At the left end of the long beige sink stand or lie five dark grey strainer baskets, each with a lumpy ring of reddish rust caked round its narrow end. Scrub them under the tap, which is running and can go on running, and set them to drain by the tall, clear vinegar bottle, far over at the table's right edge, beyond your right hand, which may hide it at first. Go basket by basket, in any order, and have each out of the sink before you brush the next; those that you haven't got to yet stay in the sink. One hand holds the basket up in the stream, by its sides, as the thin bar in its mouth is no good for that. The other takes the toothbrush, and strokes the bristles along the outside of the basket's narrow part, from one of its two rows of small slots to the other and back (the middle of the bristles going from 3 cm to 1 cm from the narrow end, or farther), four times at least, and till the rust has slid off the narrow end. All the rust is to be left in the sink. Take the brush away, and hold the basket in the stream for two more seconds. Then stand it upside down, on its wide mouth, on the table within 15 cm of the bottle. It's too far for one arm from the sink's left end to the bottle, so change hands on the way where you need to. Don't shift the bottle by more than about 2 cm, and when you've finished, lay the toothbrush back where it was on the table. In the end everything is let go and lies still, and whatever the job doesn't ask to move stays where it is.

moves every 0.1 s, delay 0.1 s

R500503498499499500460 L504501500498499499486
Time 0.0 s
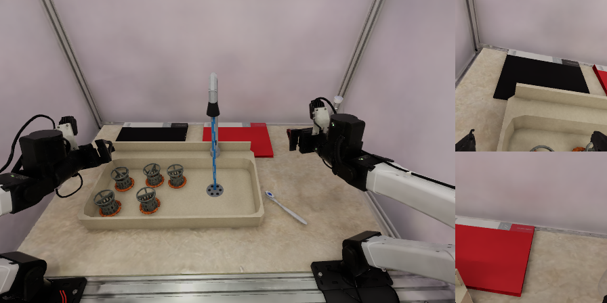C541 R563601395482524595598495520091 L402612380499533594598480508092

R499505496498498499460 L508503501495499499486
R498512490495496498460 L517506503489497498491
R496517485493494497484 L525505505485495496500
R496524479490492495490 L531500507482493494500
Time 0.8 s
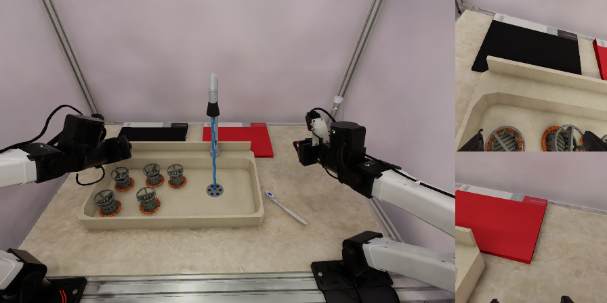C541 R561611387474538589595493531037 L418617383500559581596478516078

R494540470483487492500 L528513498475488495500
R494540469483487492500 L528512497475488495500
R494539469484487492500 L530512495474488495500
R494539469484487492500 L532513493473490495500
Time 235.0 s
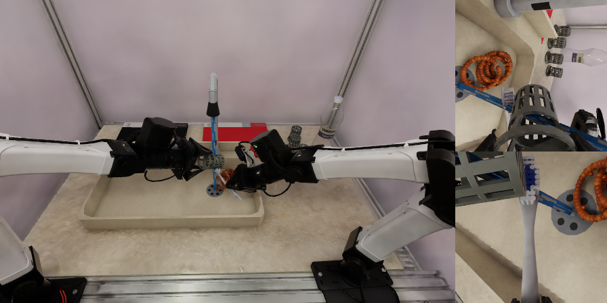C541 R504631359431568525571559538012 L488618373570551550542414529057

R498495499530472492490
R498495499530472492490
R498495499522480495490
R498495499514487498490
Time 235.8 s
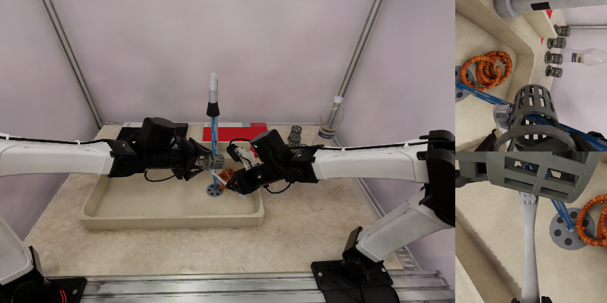C541 R505631359431568525561537570012 L488618373570551550542414529057

R497495498502497502490
R498495498501498502490
R498495498
R498496499
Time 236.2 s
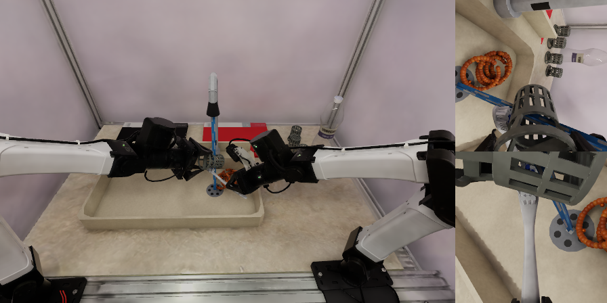C541 R504631359431568525560535572012 L488618373570551550542414529057

R498496499
R498496499
R499496499
R499497500
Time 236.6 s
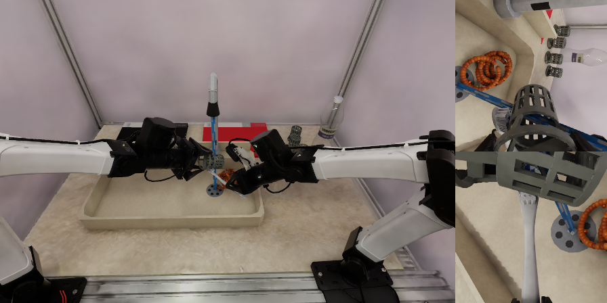C541 R504630359430567525560536572012 L488618373570551550542414529057

R500498500
hold
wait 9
R500500500486513506490
R500500500472525511490
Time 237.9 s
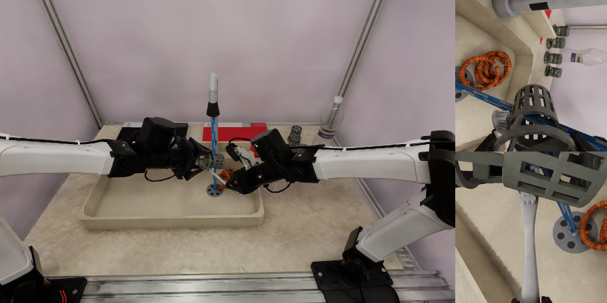C541 R504630358429567524559537572012 L489618374571550550541414529057

R500500500468529512490
R502502502469529510490 L499502499
R504504503478521506490 L498503499
R504504503486514503490 L498503499
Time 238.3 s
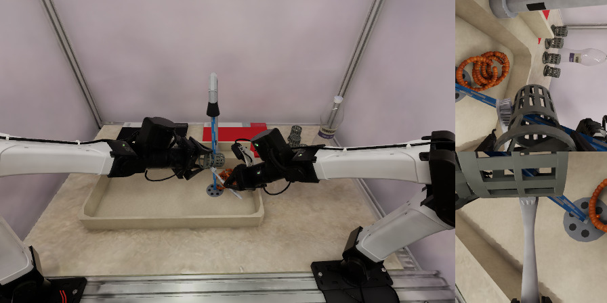C541 R503628358427565522566559547012 L489617374571549550541413528057

R504504503509495495490 L498503499
R505505504529478487490 L499502499
R505505504536472485490 L499502499
R505505504537471484490 L499503499
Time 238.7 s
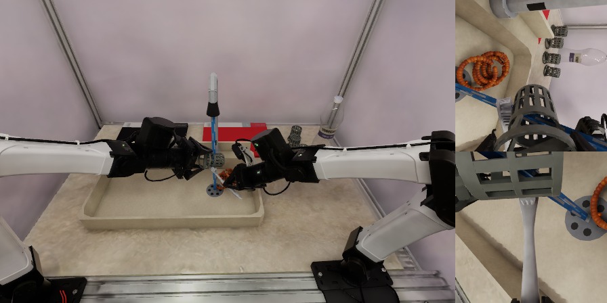C541 R503628358427564522565555552012 L489617374571549550541413528057

R505505503526480488490 L499504499
R505505503517488491490 L499504499
R505504503493509500490 L500504499
R504504502472526508490 L500503500
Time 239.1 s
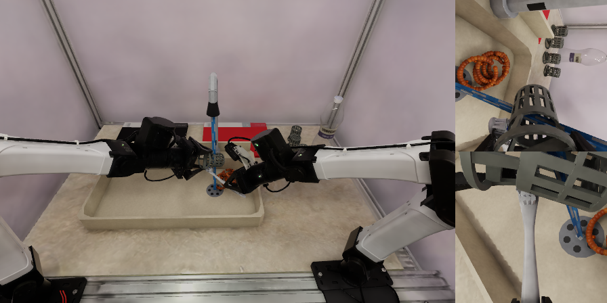C541 R503628358427565523556536575012 L489617373571550550541413528057

R504504502465532511490 L500503500
R504504503465533510490 L500503500
R505504504476525506490 L500503500
R505504505485517503490 L500503500
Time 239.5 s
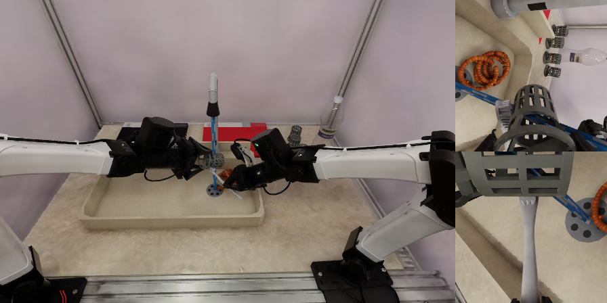C541 R503628357427565522565558548012 L488617373571550550541413528057

R505504505508497495490 L500502500
R505504505529479488490
R505504505536472485490
R505504505538472485490
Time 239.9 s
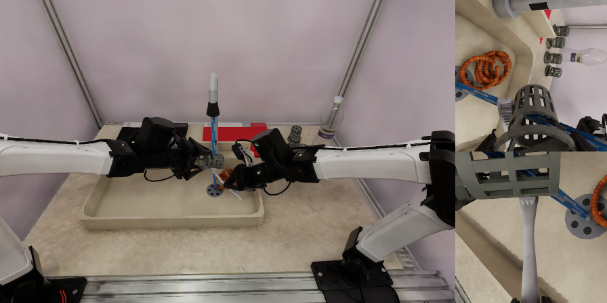C541 R503629357427565521565556552012 L488617373571550550541414529057

R505503505527481489490
R504502505518488492490
R504501505494509501490
R504501504473527508490
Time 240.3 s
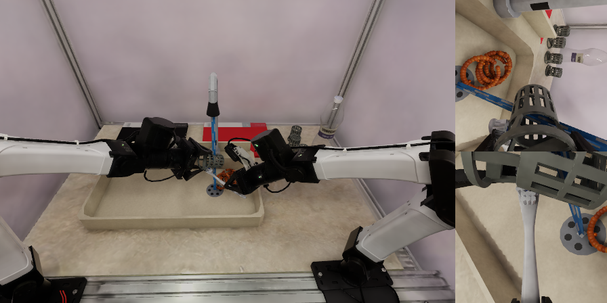C541 R503629357427565522556537575012 L488618373570551550542414529057

R503501504466533511490
R504501505466534510490
R504502506476525506490
R505502506485517503490
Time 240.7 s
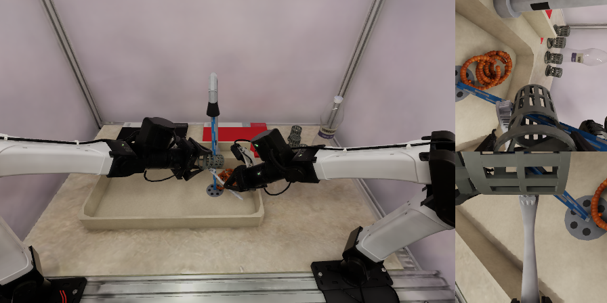C541 R503629357427565521566558548012 L488618373570551550542414529057

R505502506509497495490
R505502506529479488490
R505502506537473486490
R504501506538472486490
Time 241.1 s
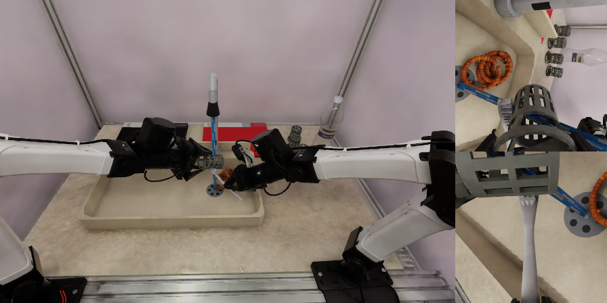C541 R503629357427565521565555552012 L488618373570551550542414529057

R504501506527481489490
R504500506518488493490
R503500505494509501490
R503500505473527508490
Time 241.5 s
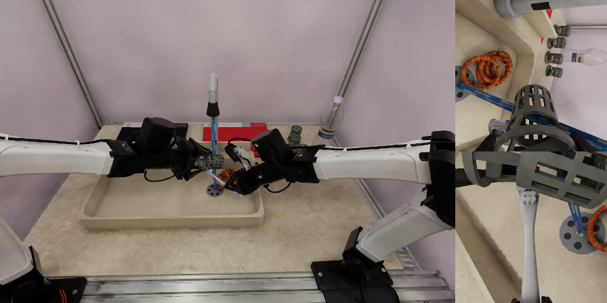C541 R503629357428566522556537575012 L488618373570551550542414529057

R503500504466533511490
R503501505466534511490
R504501506477525507490
R504501506486517503490
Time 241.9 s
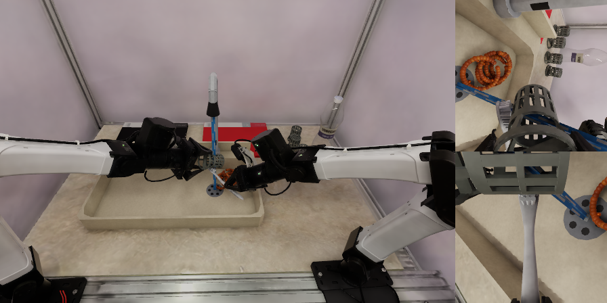C541 R503629357427565521566558548012 L488618373571551550541414529057

R504501506509497495490
R504502506529479488490
R504502506537472486490
R504502506537471485490
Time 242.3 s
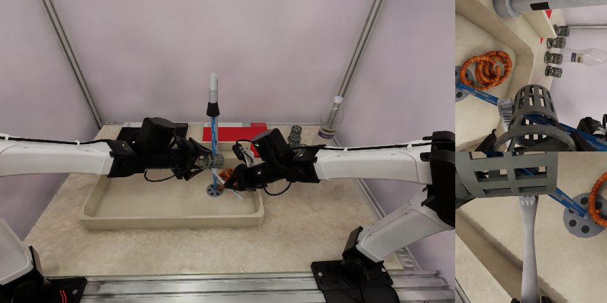C541 R503629357427565522565555552012 L488618373571550550541414529057

R503501506527480489490
R503501505518488492490
R503501505511495495490
R503501505506498497490
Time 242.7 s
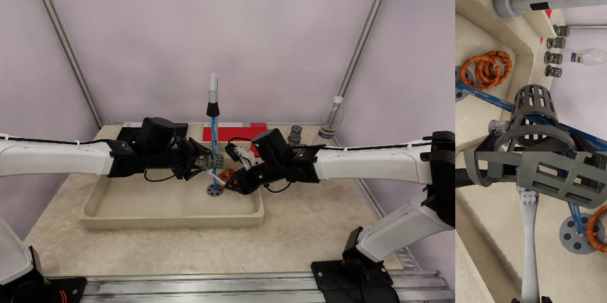C541 R504629358428565522555536575012 L488618373571550550541414529057

R502501504504499497490
R502501503503500498490
R502500503
R501500502
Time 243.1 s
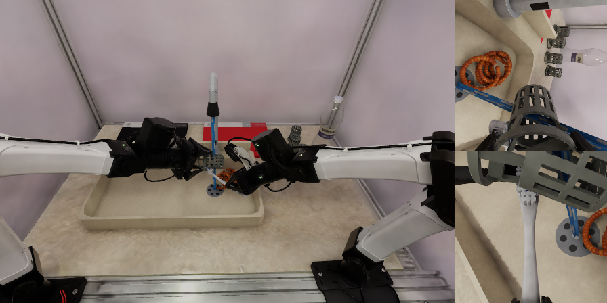C541 R504629358428566523554532578012 L488618373571550550541414529057

R501500502
R501500502
R501500502
hold
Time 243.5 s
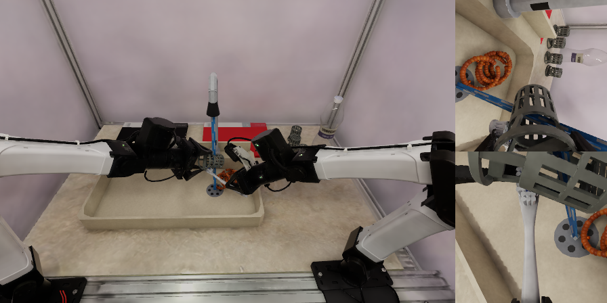C541 R504629358428566523554531578012 L488618373571551550541414529057

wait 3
R501500501483516506490
R501500501467530512490
R501500501462535514490
R500500502463533513490
R501500502474523509490
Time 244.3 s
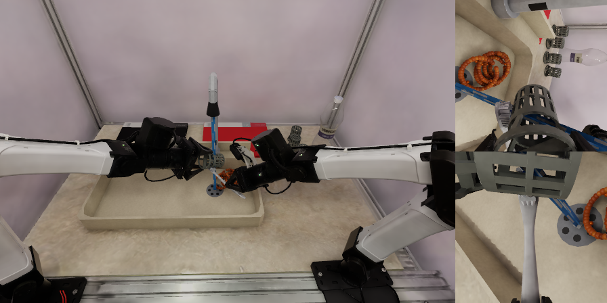C541 R504629358429566523565551556012 L489617374571550550541413528057

R501499502484515506490
R501499502507494497490
R501499502527477490490
R501499502535470487490
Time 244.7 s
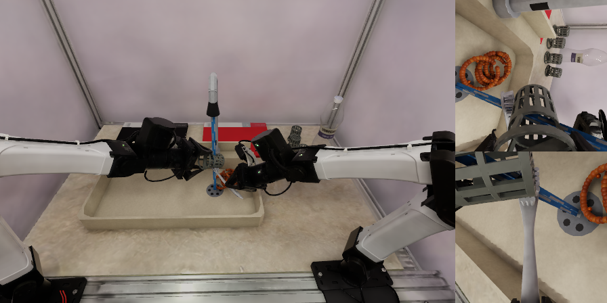C541 R504629358429566524569558543012 L488618373571550550541414529057

R498498500535468488490
R497496500525476492490
R496495499516484496490
R499498493509490499490
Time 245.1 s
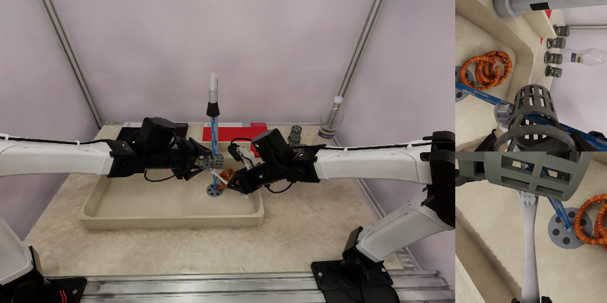C541 R505630359431568525561535571012 L488618373571551550541414529057

R502500487505493501490
R513504477503495501490
R523507469503497500490
R520507474502498500490
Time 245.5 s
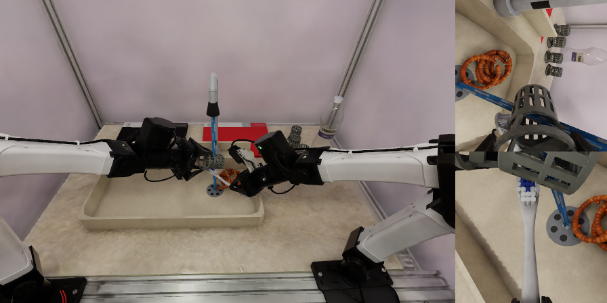C541 R508630357431567526558530576012 L488618373571551549542414529057

R527506483502500497490
R534509491501502493490 L501497502
R540516490499502489490 L503492502502500497490
R548524490498503486490 L504489502503500496490
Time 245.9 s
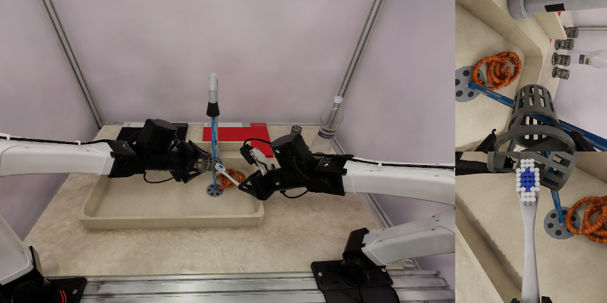C541 R515624355429561534559526576012 L487621373568555549545416532057

R552536487495502481490 L505486503504500495490
R555545486492502479490 L505486503504500495490
R556549486492502478490 L505486503504500495490
R555552485491501479490 L504488502503500496490
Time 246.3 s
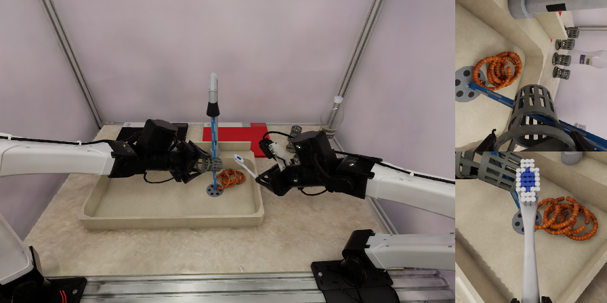C541 R528621358435561545567517572012 L487621373568554549544416531057

R552554483491500480490 L503491501502500497490
R537549481489498483490 L501494500
R530548480489496485490 L501495500
R525547480489496487490 L500497499
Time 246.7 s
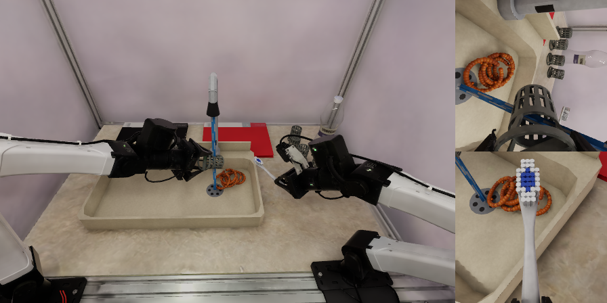C541 R541625360446566552574508567012 L488619374570551550542414529057

R526548481489496487490 L500497499
R523545480488496489490 L500497499
R518541480488495490490 L500497499
R513540479487495492490 L500497499
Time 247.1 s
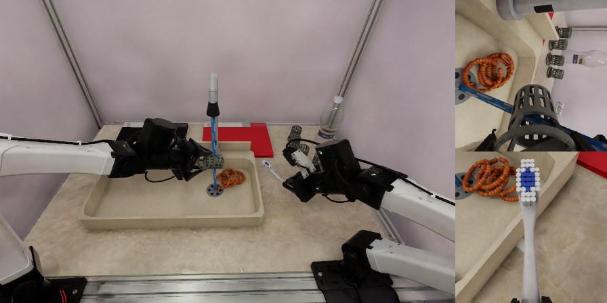C541 R549629361452568556577501564012 L488619374570551550542414529057

R511539478487495493490 L500498499
R509538478487494494490 L500497499
R508538478487494494490 L500498499
R507537477486494494490 L500498499
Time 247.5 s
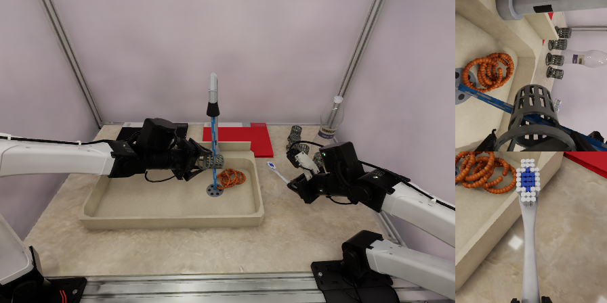C541 R553631362456569558578497563012 L488618374570551550542414529057

R505537477486494495490
R503535476486494496490
R501534476486494496490
R499533476485493497490
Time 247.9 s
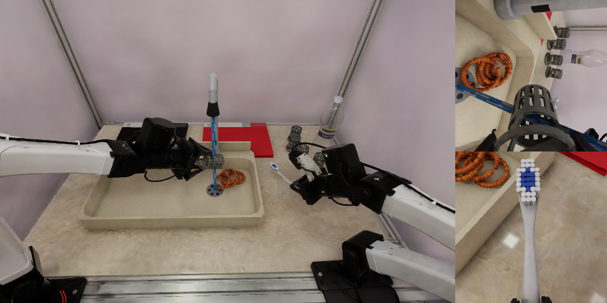C541 R555632362458569559578495562012 L488618374570551550541414529057

R498533477485494497490
R498533477485494497490
R498533476485494497490
R499528478486494498490
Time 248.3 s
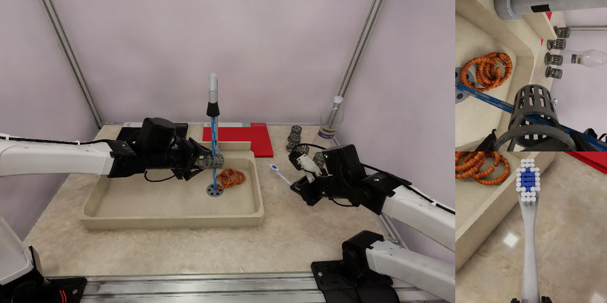C541 R555634361458571557578495563012 L488618374570551550541414529057

R499519484490495499490
R498510490494497500490
R499504496
hold
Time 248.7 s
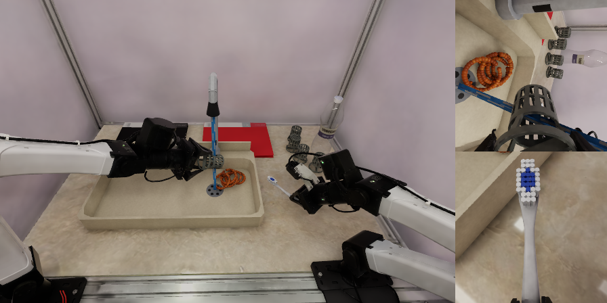C541 R555640356457577547575501566012 L488618374570551550542414529057

hold
R500498502
R500498502
R500499502
R500499502
R500499502
R500498502
R501498502
R501498502
R500499502
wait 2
R500498501
R500498501
R500508501
R500518501
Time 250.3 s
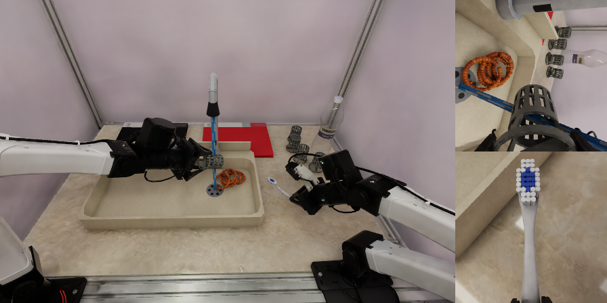C541 R555640356456577547574501567012 L488618374570551550542414529057

R500529501
R500531501
R499526503
R498519504
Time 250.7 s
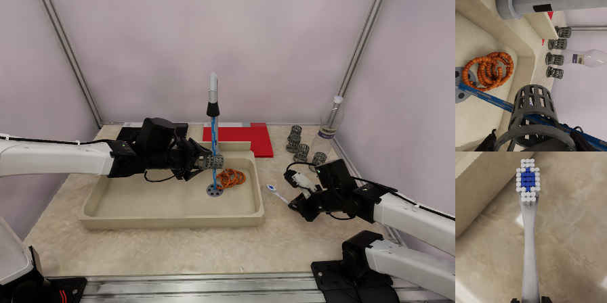C541 R555649355457578545575502567012 L488618374570551550542414529057

R497512505504500502490
R497510505503500501490
R498508504
R498508504
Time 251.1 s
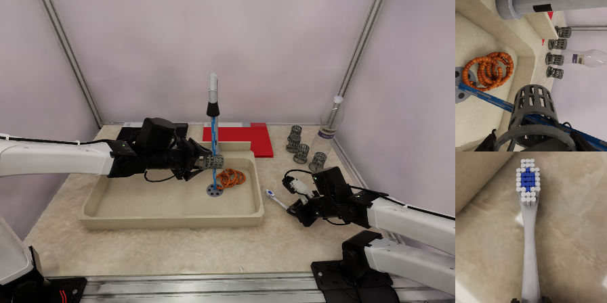C541 R555655355458578546575502567012 L488618374570551550542414529057

R498508503
R499510501
R499509501
R499505501
